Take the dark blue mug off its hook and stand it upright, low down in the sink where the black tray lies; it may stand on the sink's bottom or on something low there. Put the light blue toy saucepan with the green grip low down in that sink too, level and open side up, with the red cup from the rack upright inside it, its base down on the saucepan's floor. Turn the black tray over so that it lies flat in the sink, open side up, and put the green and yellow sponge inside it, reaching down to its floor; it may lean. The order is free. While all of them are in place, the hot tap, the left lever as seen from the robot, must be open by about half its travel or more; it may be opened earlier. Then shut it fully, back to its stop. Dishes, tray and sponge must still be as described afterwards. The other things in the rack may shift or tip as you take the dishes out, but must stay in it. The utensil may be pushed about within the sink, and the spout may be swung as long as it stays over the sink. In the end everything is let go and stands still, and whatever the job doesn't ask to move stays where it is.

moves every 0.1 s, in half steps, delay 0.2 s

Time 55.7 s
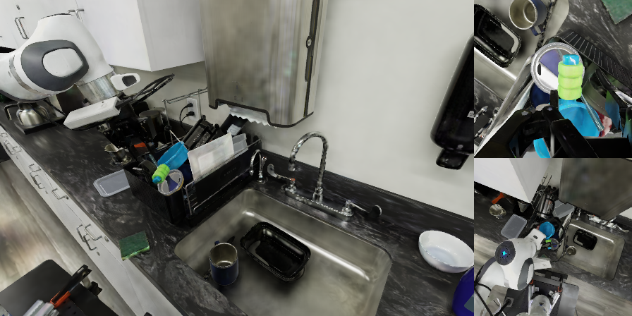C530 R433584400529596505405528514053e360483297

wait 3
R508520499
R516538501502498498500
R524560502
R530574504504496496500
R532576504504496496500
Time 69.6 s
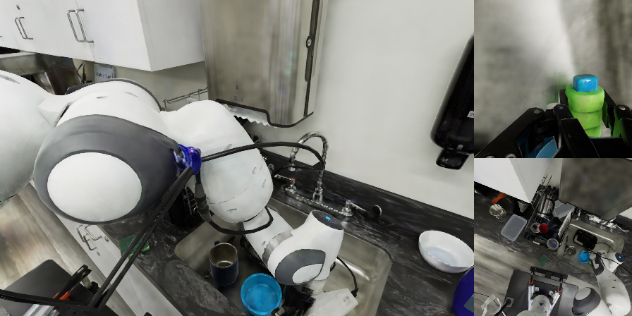C530 R526682332479596484420473447036e464531315

R494502500
R498500500
R502498500
R502498500500500500516
R502498500500500500516
R502498500500500500516
R500496498500500500510
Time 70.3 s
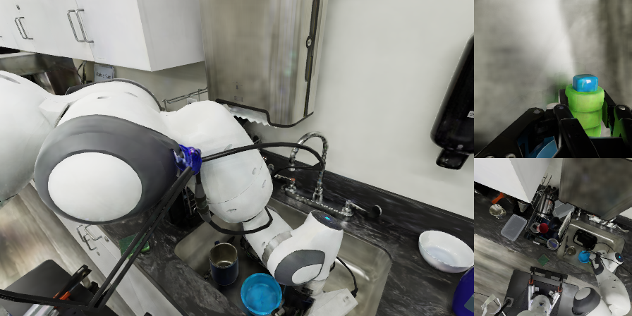C530 R526682332479596484420474446038e464531315

R500492498
R502490496
R502490496
R502490496
R502490496
R500492496
R500492496
R502472500
R506450504
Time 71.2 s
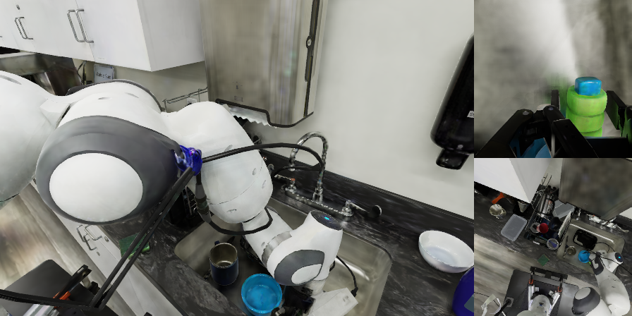C530 R526682332480597484420474446052e464531315

R503412514500504504500
R498382524500506504500
R469368546500516506500
R438368562501526508500
R405380574501534510500
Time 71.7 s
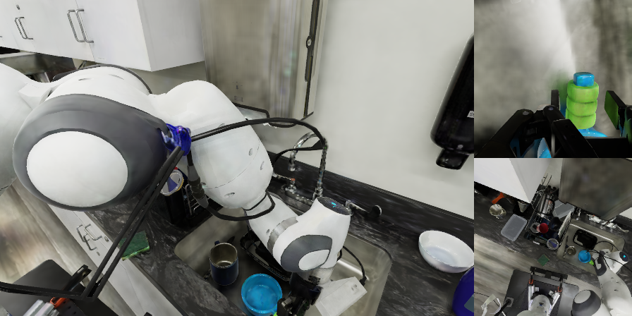C530 R530671334481597484419475447052e462525315

R387390576501538510500
R381398576499540510500
R379400574499540510500
R381398574501542510495
R383396572501542510495
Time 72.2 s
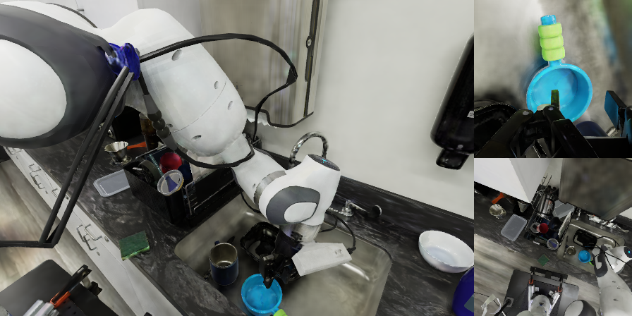C530 R518650347475596489411473464052e451509316

R383396572501542510495
R385396570501542508500
R385396572499542508500
R387396572499542508500
R387396572499542508500
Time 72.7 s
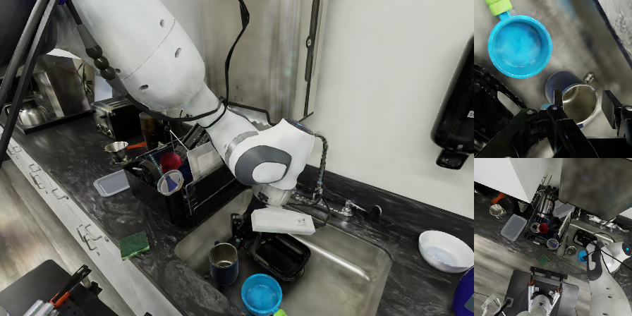C530 R500632361469595496406469486046e438496316

R389396573501542508500
R389396573501542508500
R391396573501542508500
R391400577501542508495
R392404579501542508495
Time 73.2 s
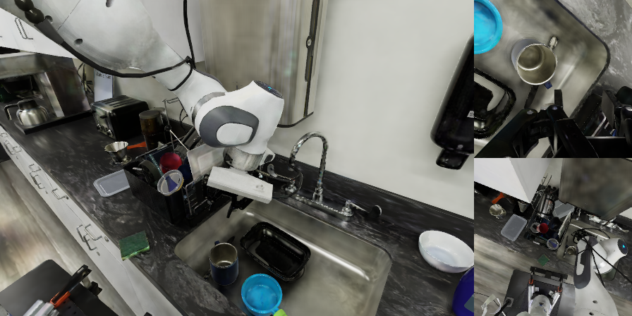C530 R482614375466594505407465510046e423486314

R403418576501536508500
R413432572501532508500
R421442569501528508500
R443460548502522506500
R446466550502520506500
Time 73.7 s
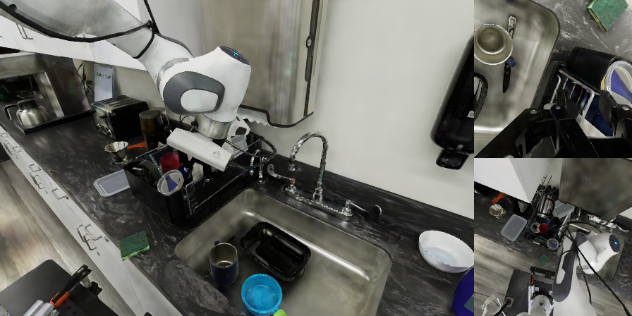C530 R466599389465593513412463530040e409481311

R446468558502522506500
R439466574502524506500
R452472561502518506500
R455476569502516504500
R459478579504518502500
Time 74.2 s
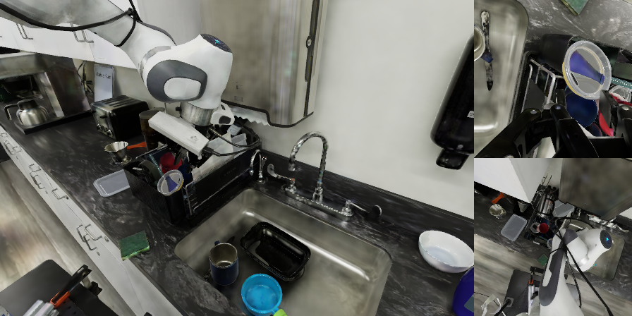C530 R457593398464592516417461540040e404480311

R457480595504520502500
R467484580504516502500
R466486584504516504500
R466490592506518506500
R463492600506518506500
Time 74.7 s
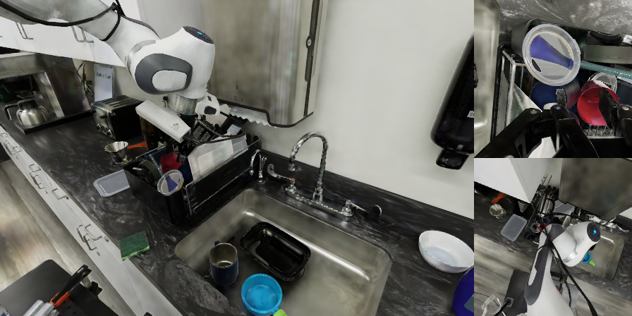C530 R449590409466592518420461547040e402480312

R470496588506516506500
R472498582504514506500
R477498575504514506500
R479496571504512506500
R482496565504510506500
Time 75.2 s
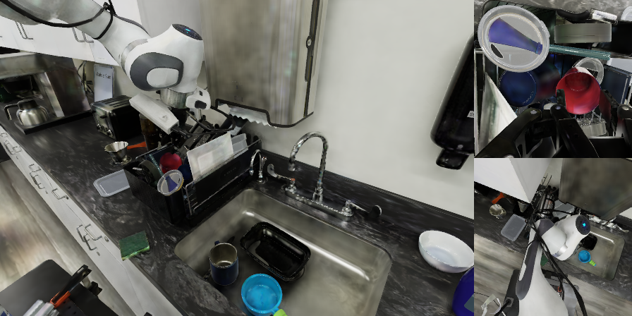C530 R443589420467592521424461552040e403480315

R484498559504510506500
R488498553504508504500
R489498549504508504500
R489498547504508504500
R489498547504508504500
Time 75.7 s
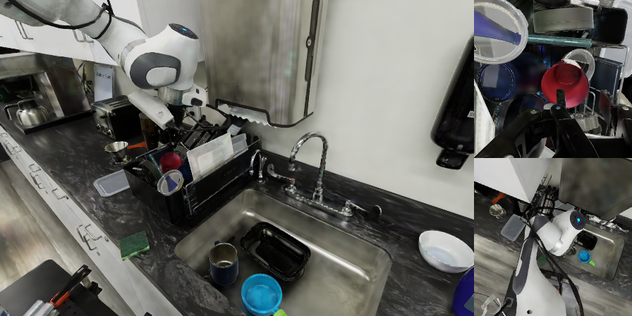C530 R440588426467592523427460555040e404481317

R489500547504508504500
R491500541504506504500
R494500536504504504500
R496500530504504504500
R496500528504504504500
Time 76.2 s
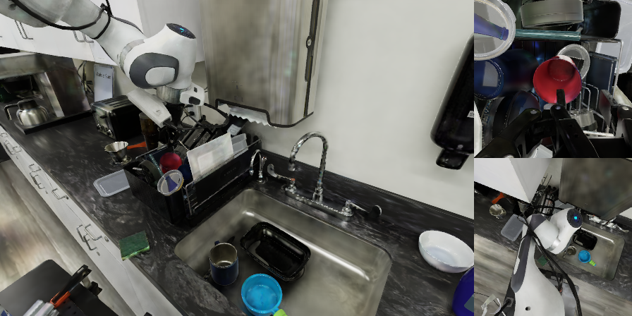C530 R439588429467591524428460556040e405481318

R496500528504504504500
R496500528504504504500
R496500526504504504500
R497500518
R497500510
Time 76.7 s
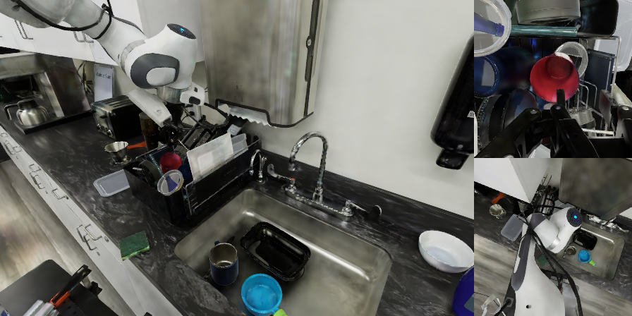C530 R439588431467591525429459557040e406482318

hold
hold
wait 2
R492520503
R485542511498500498500
R477566518498502496500
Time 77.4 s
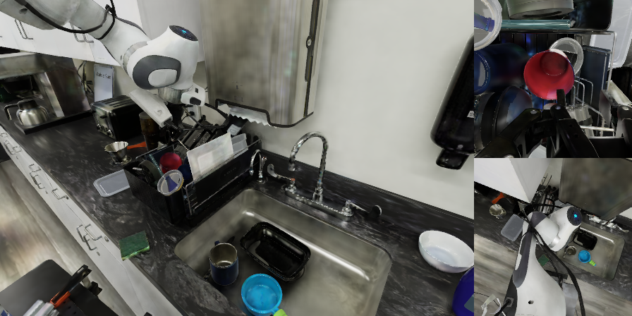C530 R438588433466590526430457557040e407483320

R473584520
R473586516
R477582512
R483572509498500496500
R487562507
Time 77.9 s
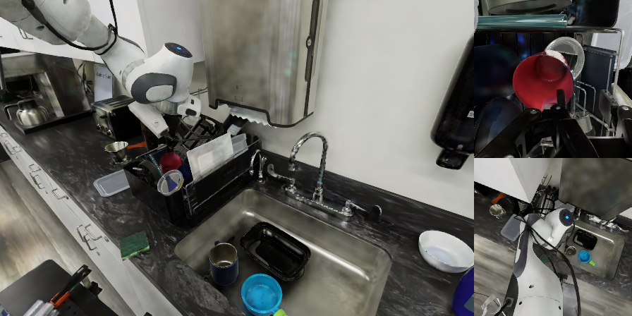C530 R433599438467590527431457558040e410485324

R490552503498498494500
R490546501496498496500
R494536498496498496500
R496530496496498496500
R500520494498498496460
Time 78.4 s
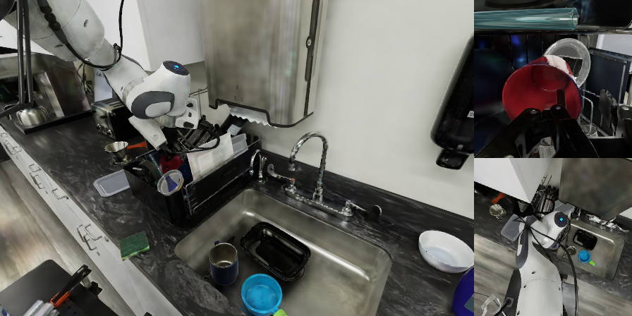C530 R430609441467590527431457558040e414488329

R503514492498498496460
R503508490498498496462
R503506490498496496472
R503506490496496496482
R503506490498498496492
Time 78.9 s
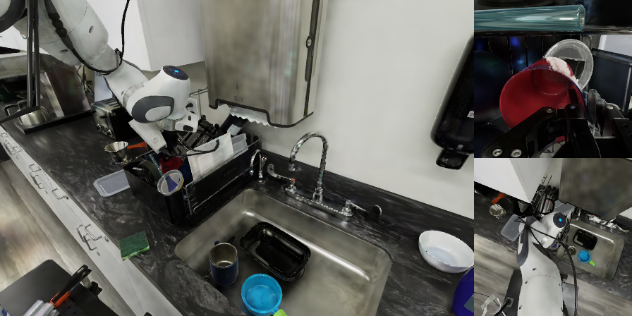C530 R430612442467590527431457559012e415489331

R501504490498498498495
R501504492498500498495
R501504492498500498495
R500502494
R498502494
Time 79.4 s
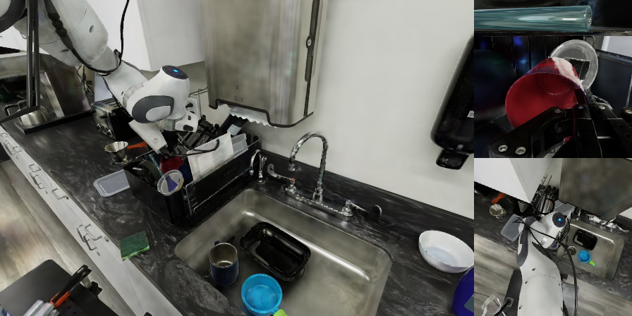C530 R430612441468591526430459558005e415489331

R498502494
R498500494
R507484488
R515466481
R524444476
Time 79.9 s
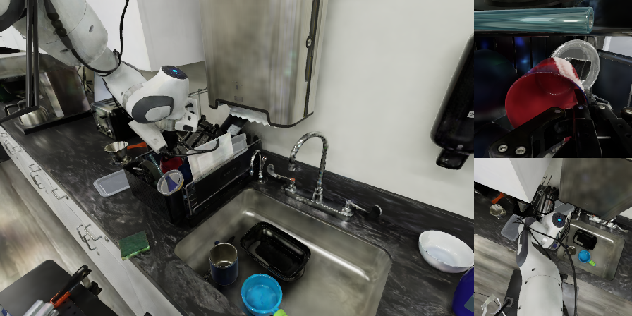C530 R430612441469591526430459558005e414489330

R534422470
R532392466
R526370468
R516348471
R507332478
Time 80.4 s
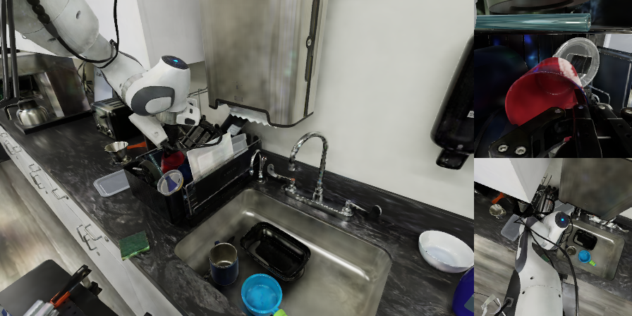C530 R434604437470592526429460559005e411486326

R503326482
R501324484
R501372488502498506495
R500418494502498506495
R500460498502498506495
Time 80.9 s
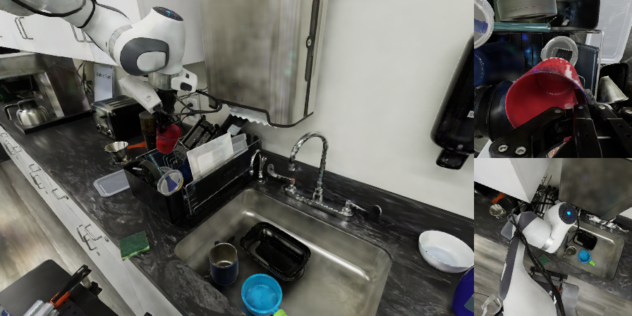C530 R436578433471592526429462559005e401480316

R500480502499498508495
R500484504499498508495
R500482504501498508495
R502482506502498506495
R501484510502498506495
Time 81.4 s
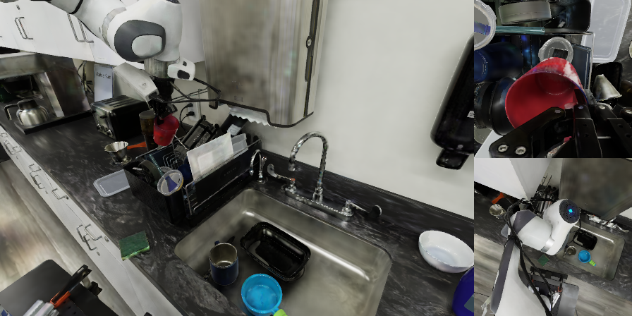C530 R436572432471592525429462559005e398479314

R501490510
R499498508
R500502506
hold
hold
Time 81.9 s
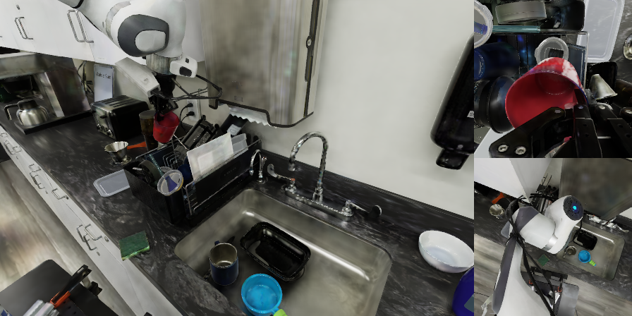C530 R436570433469591526430460559005e399480314

hold
hold
hold
R506492474494506498495
R511484451486512495495
